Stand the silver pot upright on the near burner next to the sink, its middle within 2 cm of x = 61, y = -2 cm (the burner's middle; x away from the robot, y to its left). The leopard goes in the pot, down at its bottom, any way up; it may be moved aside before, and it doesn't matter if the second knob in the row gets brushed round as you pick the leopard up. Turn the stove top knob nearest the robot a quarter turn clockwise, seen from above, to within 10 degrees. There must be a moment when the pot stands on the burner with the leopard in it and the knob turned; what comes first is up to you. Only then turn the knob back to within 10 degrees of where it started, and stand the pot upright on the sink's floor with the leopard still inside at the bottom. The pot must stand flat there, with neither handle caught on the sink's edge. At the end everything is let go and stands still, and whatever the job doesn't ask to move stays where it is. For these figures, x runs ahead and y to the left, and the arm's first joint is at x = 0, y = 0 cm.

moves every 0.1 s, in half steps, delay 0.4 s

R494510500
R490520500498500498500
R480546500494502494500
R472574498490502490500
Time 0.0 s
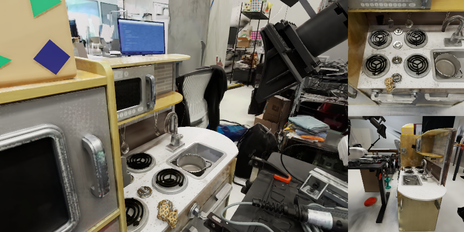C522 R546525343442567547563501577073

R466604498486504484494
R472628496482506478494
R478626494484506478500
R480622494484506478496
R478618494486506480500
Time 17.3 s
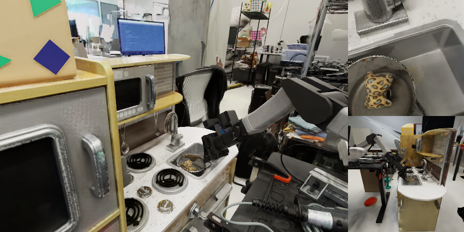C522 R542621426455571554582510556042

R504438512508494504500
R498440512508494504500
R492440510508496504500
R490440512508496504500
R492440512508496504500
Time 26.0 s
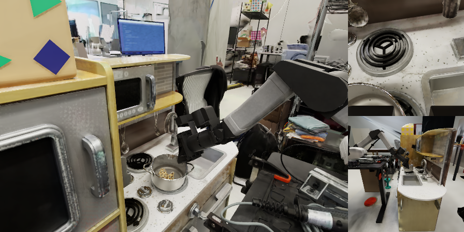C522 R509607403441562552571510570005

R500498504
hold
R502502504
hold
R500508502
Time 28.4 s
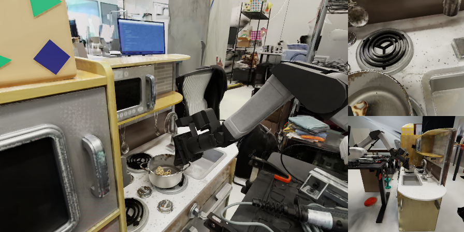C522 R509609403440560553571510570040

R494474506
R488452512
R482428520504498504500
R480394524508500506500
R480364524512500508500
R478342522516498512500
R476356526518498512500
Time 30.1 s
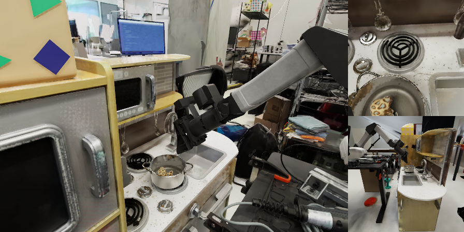C522 R510591395439567544562505579040

R482448456522446486500
R480452470522446488500
R474448482524446490500
R464438498526444494500
R456436506528444494500
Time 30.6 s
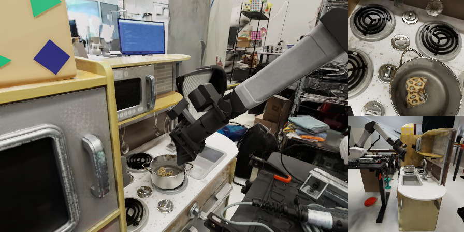C522 R510590378439575525531494595040

R456444510526442494500
R462462506524442492500
R466482504522442490500
R470494502520444486500
R470496502518444486500
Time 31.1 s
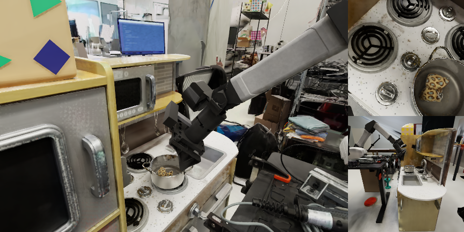C522 R509586373443582511499486599040

R466490504520444488500
R464486506520442490500
R464486508520442490500
R466490508522442488500
R468494508522444488500
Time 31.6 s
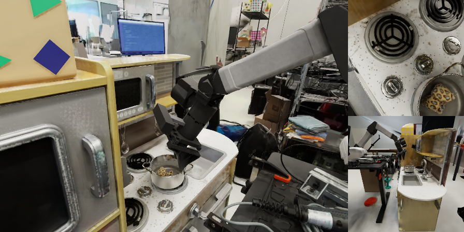C522 R507586371453588497465484592040

R472500510522446488500
R474502512522448488500
R478508514520454490500
R478510514520460492500
R482518514516466494500
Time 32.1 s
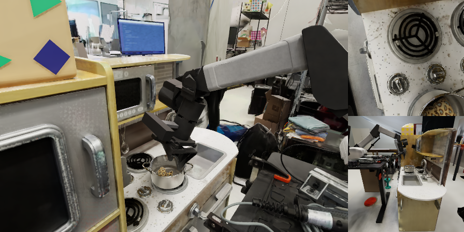C522 R504587370466593488435486574040

R484526512514472494500
R486530510512478496500
R490528508510484496500
R490520508510486498500
R488514510510488500500
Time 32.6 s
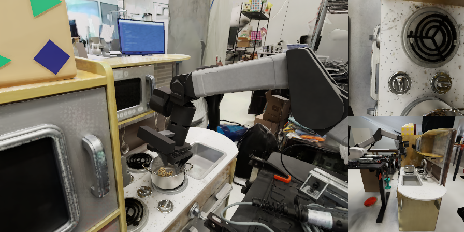C522 R502591370475596487419487557040

R486512510510490500500
R490510506508492500500
R490514504506492500500
R490514504506492500500
R494518502506492498500
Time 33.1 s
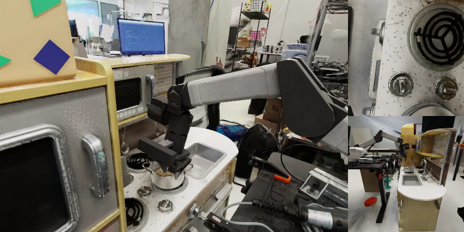C522 R502596371478597487415488552040

R494516502506494498500
R494512502506494498500
R496508502504496498500
R496508502504496498500
R494508502504496500500
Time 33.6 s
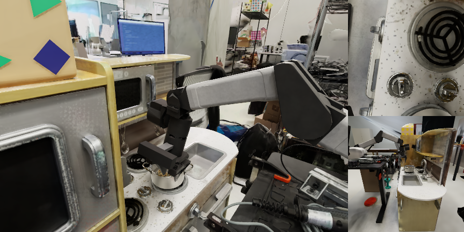C522 R501599371478597488414487550040

R494502502504496500500
R494500502
R496500500
hold
hold
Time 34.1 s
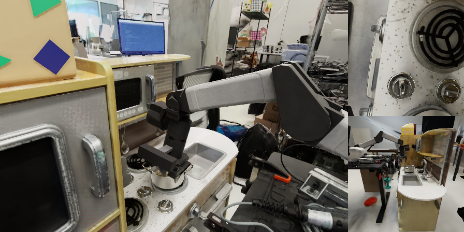C522 R501600371479597488414487549040

R498498504
R498496504
R496496504
R498496504
R498496502
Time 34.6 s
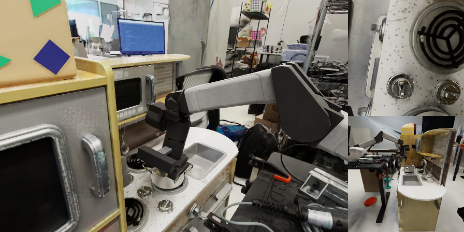C522 R501600371480597489413488548040

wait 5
R500510496498500502500
R498520492496500502500
R498542484490502504500
R500564472482502504500
R506562468482502502500
R514568464480504498500
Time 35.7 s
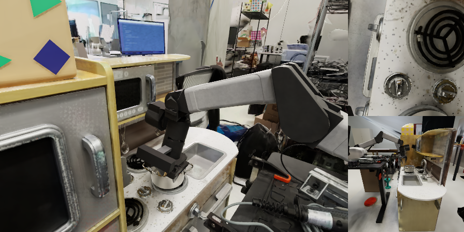C522 R499599372478597490413485547040

R512564468482504500500
R508556472484504502500
R512556474484504498500
R514552476486504498500
R512546482488504498500
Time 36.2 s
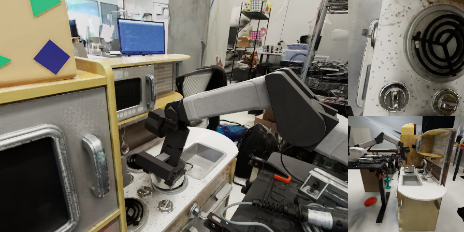C522 R497607370474595486414483548040

R508534484490504500500
R508528484492504498500
R508530486492504498500
R510532488492504498500
R510532490494504500500
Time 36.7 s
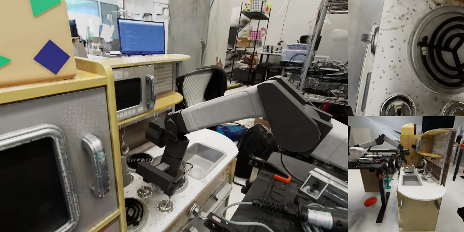C522 R497614368473595483414485548040

R506522490494504500500
R508514488492504498500
R512514486492504498500
R510514488492504498500
R508512490494504500500
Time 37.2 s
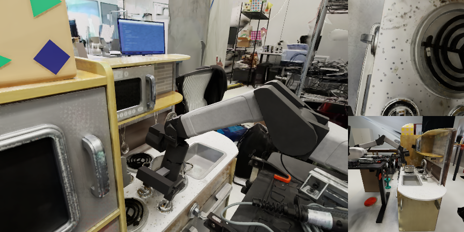C522 R497617368473595483414484548040

R508510488494502498500
R508510490
R506504494
R504504496
R504504498
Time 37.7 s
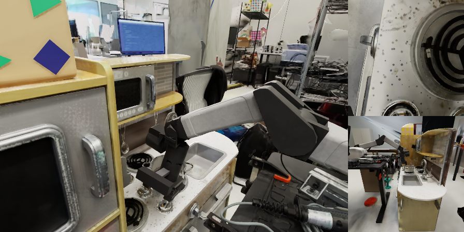C522 R498618367473594481414485550040

R504504498
R504504498
R502502498
R502502498
hold
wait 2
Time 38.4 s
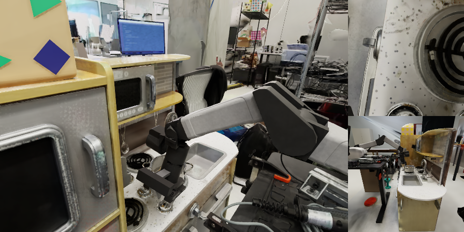C522 R498618367473594480414487550040

hold
R500502502
R500506502
R500504502
hold
R496498502
R496496502
R496496504
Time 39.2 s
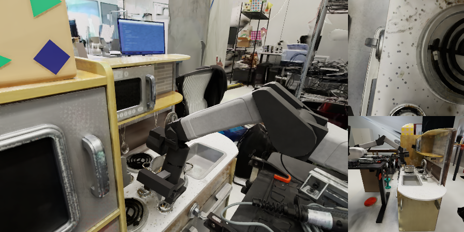C522 R499619366474594479414487550040

R496496504
R496496504
R496496504
R496496504
R496496502
R496496502
R498496504
R498496504
R498498502502500502461
R498498502502500502461
R502498498500500500476
R500496500500500500493
R500496500500498500493
R500496500500498500493
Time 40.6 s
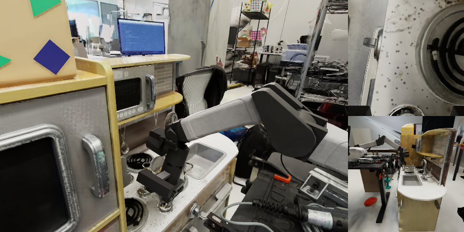C522 R498620366474594480415487550008

R500496500500504500493
R500496500500508500493
R500498500500518500493
R500498500500526500493
R502498502500538500493
R502498504502546498493
R502498504502552498493
R502498504502554496493
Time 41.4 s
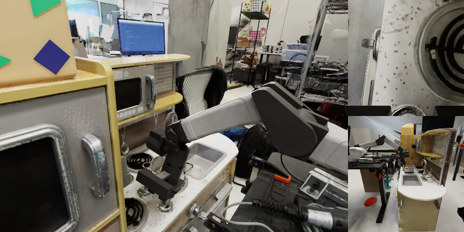C522 R499620366472594481418487556008

R502500504502558496493
R502500504502558496493
R502500504504560496493
R502500506504560496493
R502500506504560496493
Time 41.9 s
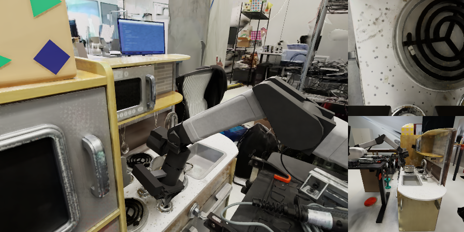C522 R498620366467594488436487576008

R502500506504562496493
R502500506504562498493
R502500508504562498493
R502502508502562498493
R502500508504562498493
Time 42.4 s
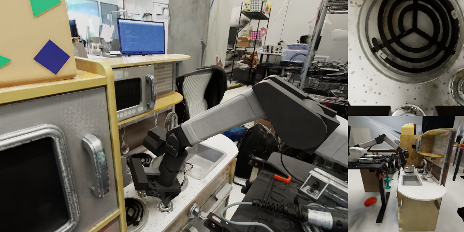C522 R498620366467594500466488593008

R502500510504562498493
R502500510504562498493
R502500510504558498493
R502500510504556498493
R502500510504552498493
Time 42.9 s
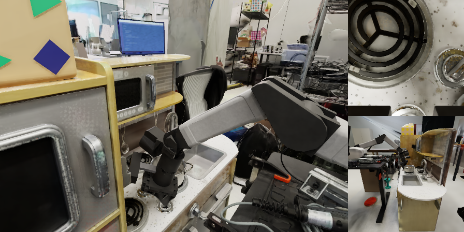C522 R498620366470595512504488599008

R502498510504550498493
R502498510504544498493
R502498510504540498493
R502496510504532498493
R502498510504526498493
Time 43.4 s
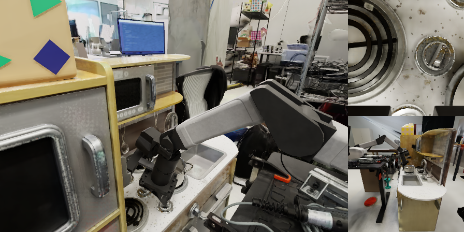C522 R498620366475595520531488594008

R502498510504518498493
R502498510504512496493
R502498510504508496493
R502496510504506496493
R502498510506504498493
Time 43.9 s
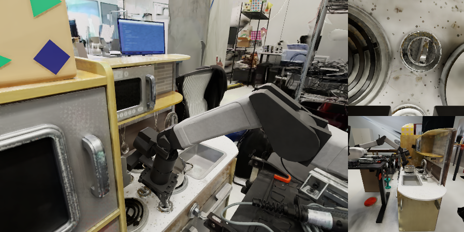C522 R498620366480595524549488587008

R502498510506504498493
R504498508
R502498508
R500498504
R500498504
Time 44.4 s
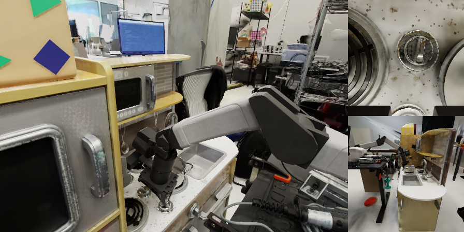C522 R498620366481595525551488585008

R500498504
R500498504
R500498504
R500498504
R500498504
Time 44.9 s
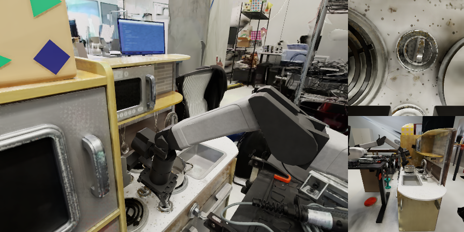C522 R498620366482595526551486585008

R500498504
R500498504
R500498504
R500498504500496500493
R500498504500490500493
R500498502500480500493
R500500502500470500493
R500500502500460500493
R500500500498450502493
R500500500498444502493
R500500500498440502493
R500502500496438504493
R500502498494436504493
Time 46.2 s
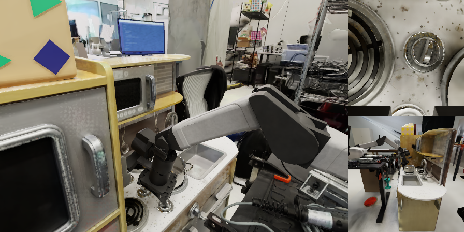C522 R498620366480595524540485591008

R500502498494436506493
R500502498492434506493
R500502498492434506493
R500500498492434506493
R500500496494434506493
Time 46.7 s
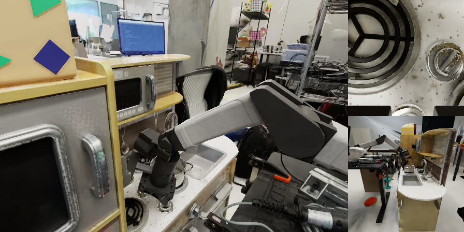C522 R498620366475595517507484598008

R500500496494434506493
R500500496494434506493
R498500496492434508493
R498500496492436508493
R498500496492438508493
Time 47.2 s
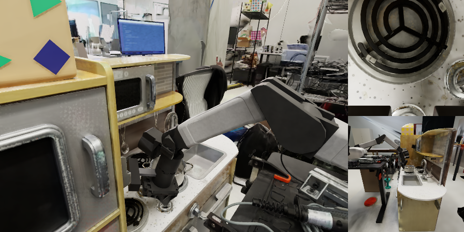C522 R498620366471596506471486595008

R498500496494442506493
R498498496494444506493
R498498496492450506493
R498498496492454506493
R496496496492460506493
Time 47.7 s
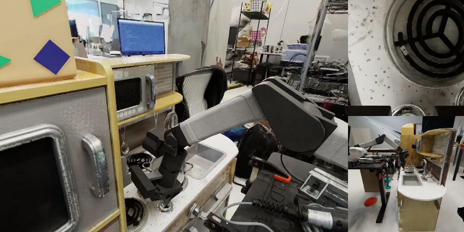C522 R498620366471595492435486575008

R498496496492466506493
R496496498492474508493
R496496496492482508493
R498496496492490506493
R498496496490494506493
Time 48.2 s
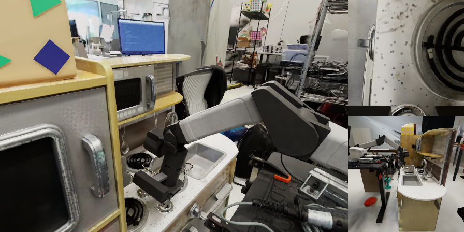C522 R498620366476596484416487553008

R498496496490498506493
R498496498490500506493
R498496498492502506535
R498496498492502506535
R498496496494500504529
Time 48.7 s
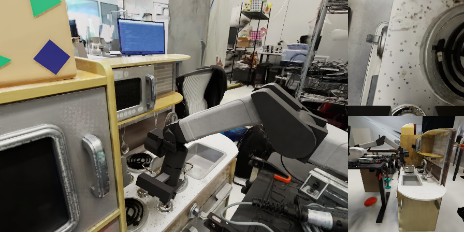C522 R498620366477596482412487546008

R492498488494498504508
R488498482
R490500482
R494500486
R498500490
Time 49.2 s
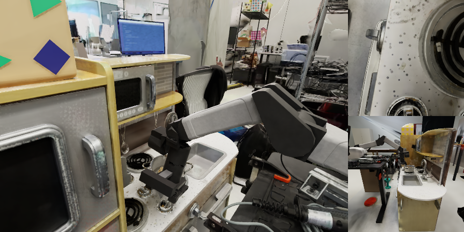C522 R500619368475595481413487548044

R498502492
R496492494
R494484496
R486472502
R478462510
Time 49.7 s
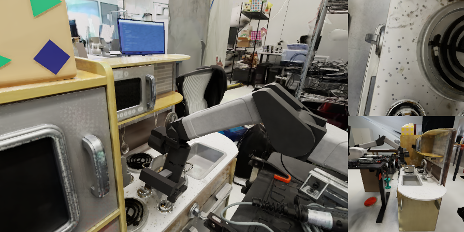C522 R499619368473594479413486548043

R480462510
R488470506
R502470496
R508458490
R510444492500506500500
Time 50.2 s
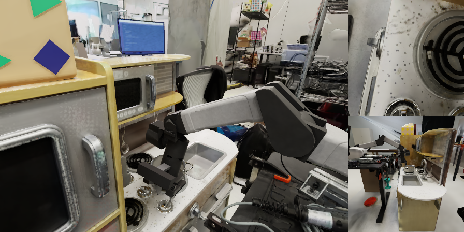C522 R497611368473594479413486547043

R510426496500512504500
R508416502500526510500
R506418510500538516500
R516434508496548514500
R524452506492554512500
